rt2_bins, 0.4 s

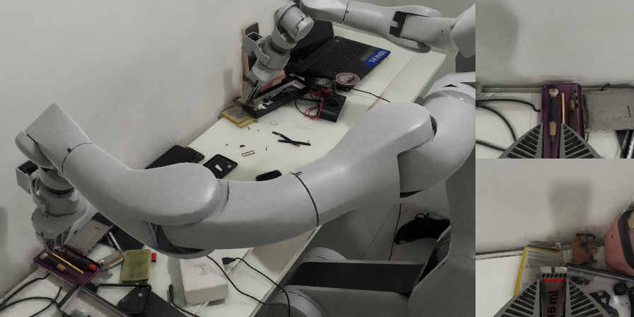R 645 -350 75, 45 -6 -89, -12 -99 1, 26. L 648 400 111, 38 0 -93, -1 -100 0, 16. Camera -79 780 926, 43 -64 -63, -83 -55 -1

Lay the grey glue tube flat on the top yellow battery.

0 161 137 111 128 128 117 222 128 128 128 128 128 128 217
